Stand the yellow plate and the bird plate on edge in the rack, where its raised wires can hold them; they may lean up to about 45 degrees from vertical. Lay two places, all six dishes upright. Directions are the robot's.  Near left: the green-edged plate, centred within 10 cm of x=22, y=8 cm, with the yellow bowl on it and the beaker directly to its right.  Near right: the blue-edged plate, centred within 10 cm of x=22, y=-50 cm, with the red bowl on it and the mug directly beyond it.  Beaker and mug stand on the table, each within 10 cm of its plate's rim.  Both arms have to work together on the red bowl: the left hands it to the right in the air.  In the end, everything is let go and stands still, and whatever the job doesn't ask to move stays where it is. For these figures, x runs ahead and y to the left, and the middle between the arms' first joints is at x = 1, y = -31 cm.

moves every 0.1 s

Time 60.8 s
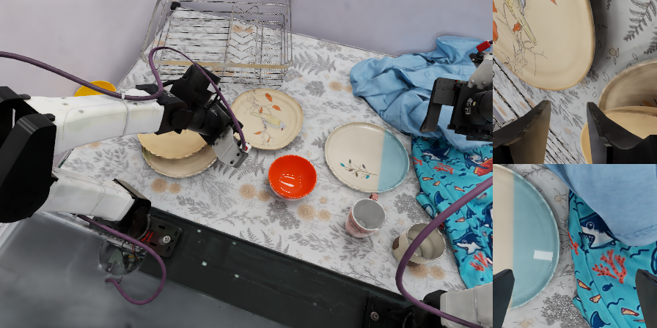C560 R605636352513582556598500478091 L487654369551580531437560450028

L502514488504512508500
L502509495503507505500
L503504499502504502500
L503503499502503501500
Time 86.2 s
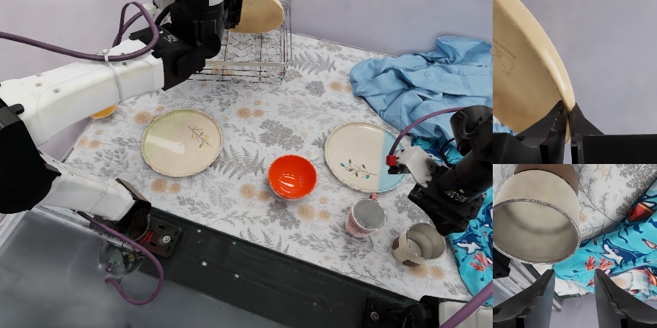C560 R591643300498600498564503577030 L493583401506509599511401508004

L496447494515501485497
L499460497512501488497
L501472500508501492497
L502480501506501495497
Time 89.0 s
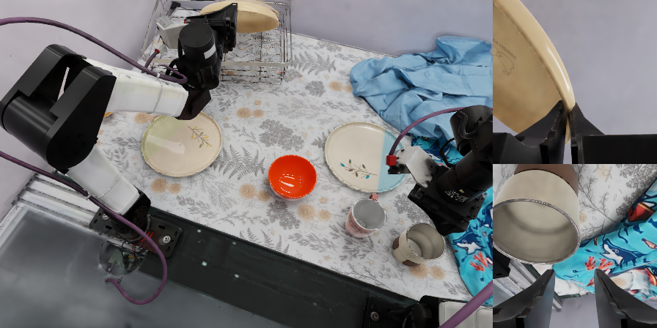C560 R591643300498600498564503577030 L489603411505491599496400491004

L501505499
L500506499501502500497
L499505498
L499503497
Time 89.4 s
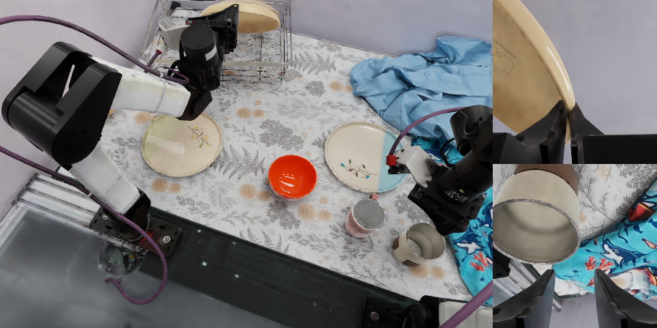C560 R591643300498600498564503577030 L490604411505491599496401491004

L498502498
L498503498
L498502498
L499500498
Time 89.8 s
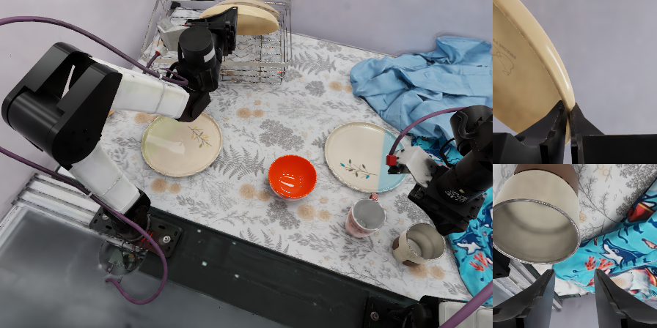C560 R591643300498600498564503577030 L489605411506491599496400491004

L500498499
L500496499
L500497499
hold
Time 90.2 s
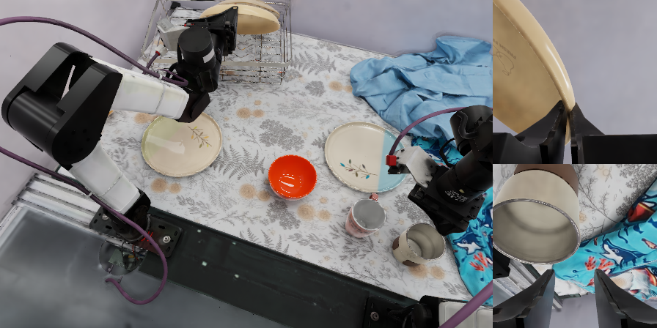C560 R591643300498600498564503577030 L489605411507490599496401490004

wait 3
R501508505502500499500 L500502500499499501497
R503517511504500499500 L500505501
R502528505502500499500 L502512502497499502497
R500538498499500500500 L503518503496499503497
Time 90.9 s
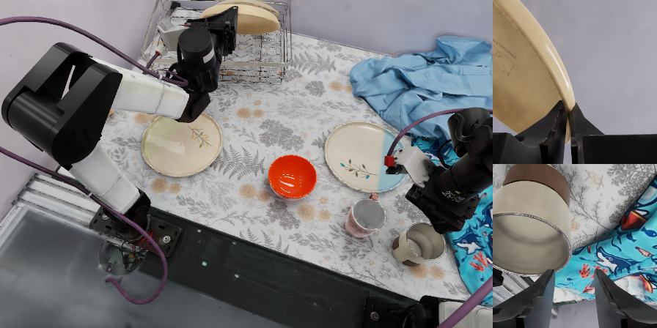C560 R591646302498600500564501577030 L489605411507490599496401490004

R499535492497500500500 L504525505494499504497
R499528492497500500500 L505532507493499505497
R500517497499500500484 L504530507495499504497
R500511498499500500484 L504525506497499502497
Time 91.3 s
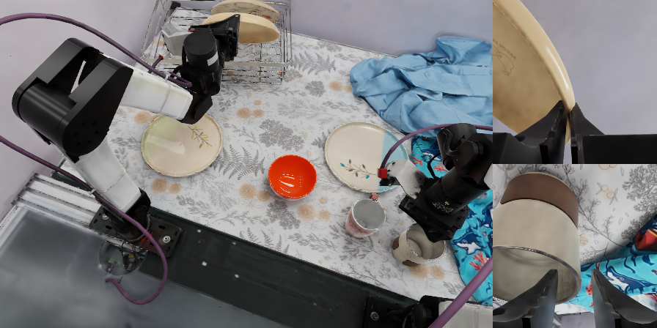C560 R591654300498600498564503577020 L490612412507495600499400495004

R499508498499500500475 L502522505500499500497
R499507496498500500485 L501518504503499499497
R498496488494500501492 L500519504503499498497
R498486481490500501495 L499521505503500498497
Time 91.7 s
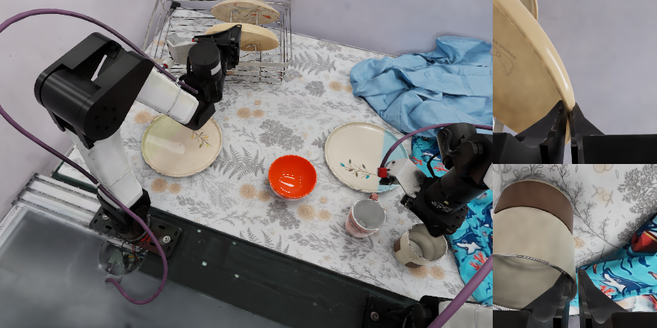C560 R591654300498600498564502577005 L491619413507495600499400495004

R498471487493500501495 L498524508502499499497
R499458495498500500495 L497527511501499500497
R500461501 L498525510500499501497
R500471498501500500495 L499521509499500501497
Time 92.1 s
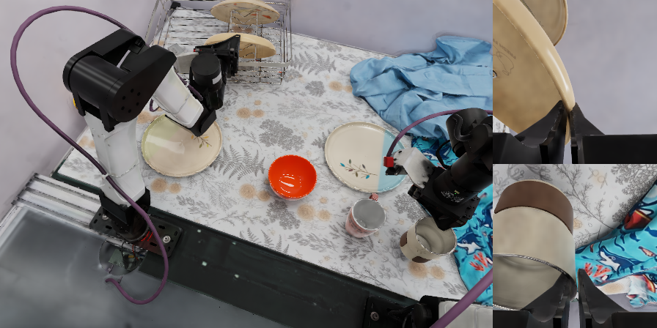C560 R592645302498600498564502577005 L490627416506495600499400495004

R499483492 L501511506
R499490491 L500509506
R499491493 L501510506498500502522
R499491495 L501511506497500502522
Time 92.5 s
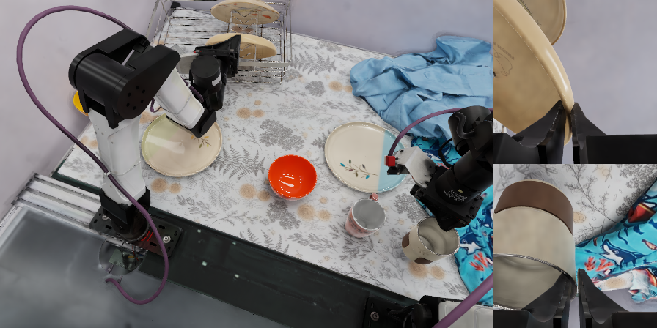C560 R591644300498600496564504577005 L490627416507492599497400492014

R500491496 L501512506497499502533
R500491497 L502519507494499504515
R500492497 L499519497494496503510
R500496498 L495520487493493503500
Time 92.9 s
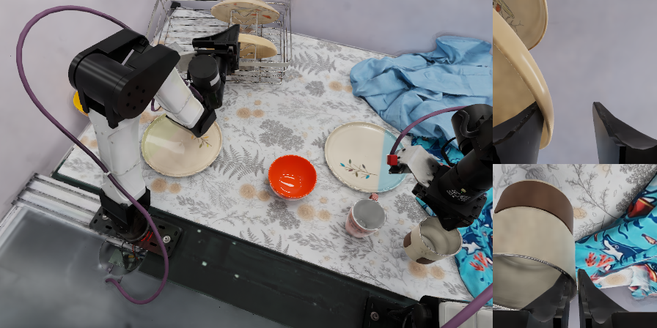C560 R591642300498600497564503577005 L490624416506488599495401489038

R500499498 L500527456491495507500
L504534427489499511500
L492562427478499533500
L474591445468497554500
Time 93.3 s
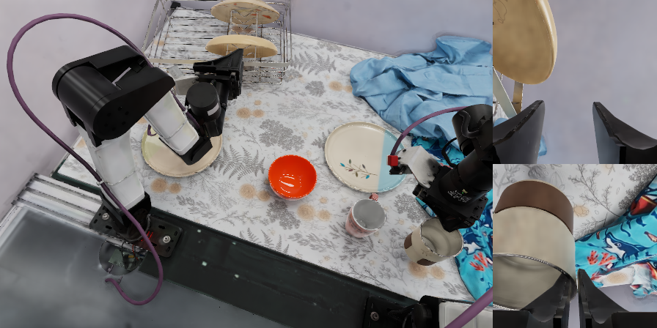C560 R591642299498600497564503577005 L492626396510492599500400492038

L458606480461498567500
L451619500454501573500
L441617505449504569500
L438609501445507563500
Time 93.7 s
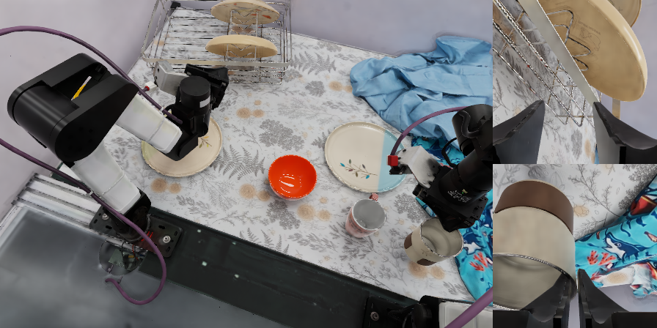C560 R591642299498600497564503577005 L478642399501519598545412516038

L434595488442511555495
L428585475440513549495
L423575455436515542494
L421567439433516537500
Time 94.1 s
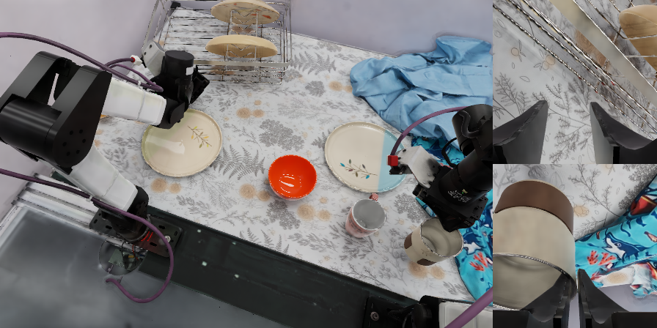C560 R591642299498600497564503577005 L462653403493548588570440538033

L424554420431518528500
L427542405430519521500
L434527388430520512500
L442513375430521504500
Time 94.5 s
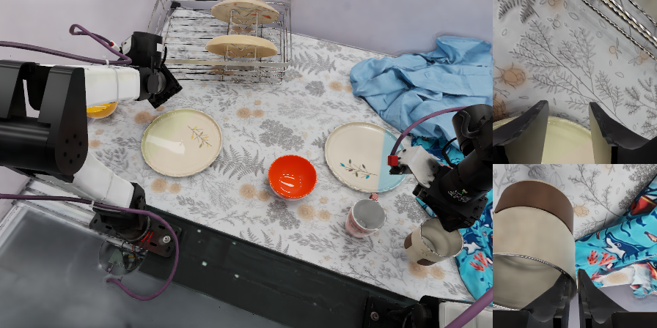C560 R591642299498600497564503577005 L445657396489571569580465549032

L454498371435520495500
L464484370440519488500
L476490371445515482495
L488499373450512478495
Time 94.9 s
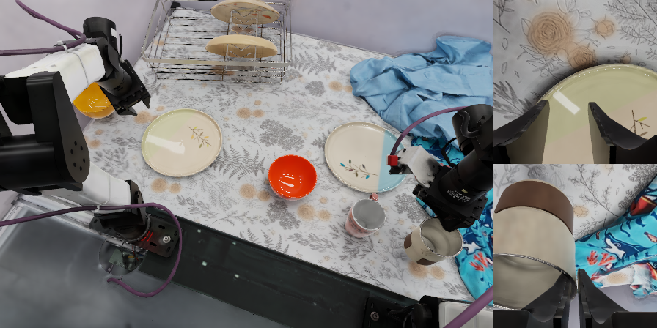C560 R591642299498600497564503577005 L428652377495591542583480552029

L505516391457510479495
L521528414465510483500
L529528435472510486500
L526525443475508489500
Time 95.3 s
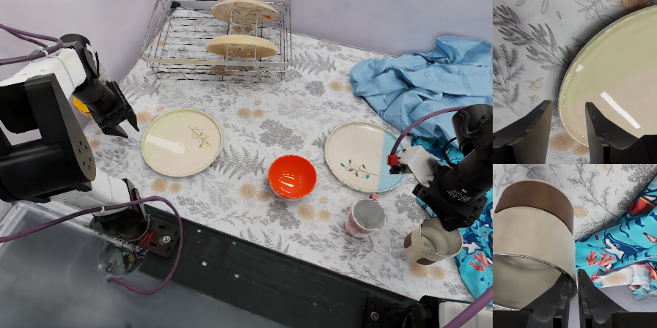C560 R591642300498600497564503577005 L427655364506596528583480552027

L521517451477505491500
L518513455478504493500
L517512457479504493500
L517512457479504493500
L517512457479504493500
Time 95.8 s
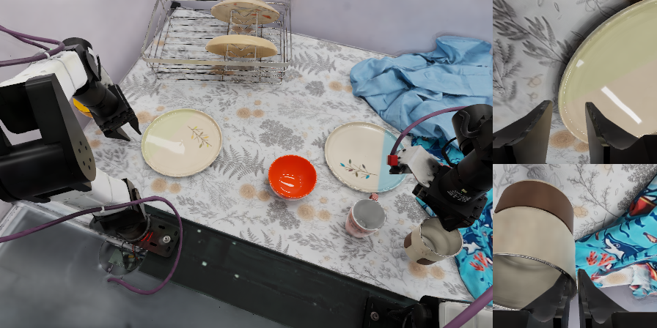C560 R591642300498600497564503577005 L428657362508596527584479550027

L516512457479503493500
L516510458479503494500
L513506461482502494500
L511502467485501495500
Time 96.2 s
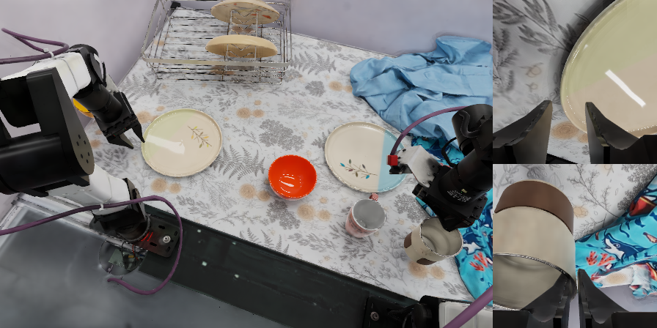C560 R591642300498600497564503577005 L430659358511598518585481550027

L508500472488500496500
L506499477490500497500
L505499482492500498500
L504499486494499498500
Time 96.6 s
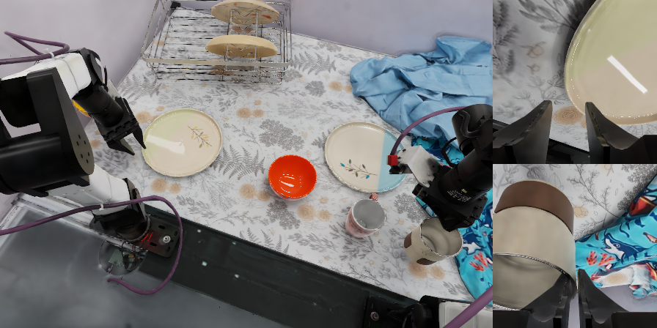C560 R591642300498600497564503577005 L431659353513598511585483550027

L502499491496499499500
L501499495
hold
hold
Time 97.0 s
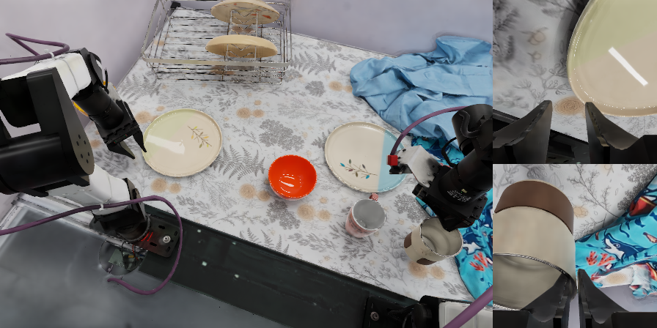C560 R591642300498600497564503577005 L432659351514599508585484551027

L499500502
L499500502
L499500502
L499500502
L499500502
L499500502
L499500502
L499500502
R498488492496502500495 L498507510503500501500
R496476484491504500495 L497514518506500501500
R484453501495523500495 L500525514503500500500
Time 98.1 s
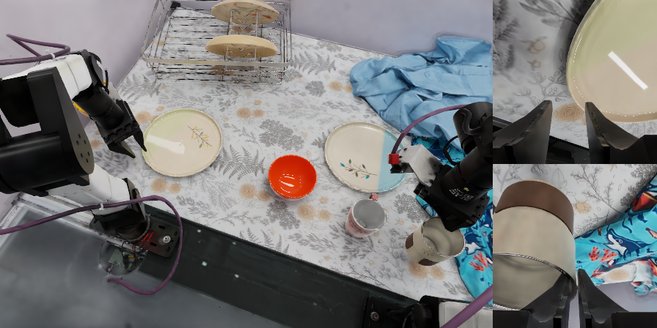C560 R591640299498600495564505577005 L432660352514599510585483550027

R473436521500541498495 L503533507499499498500
R452440543504553498496 L506530501497500498500
R436453552505560500496 L507522500
R422474547501562503496 L505511504501500499488
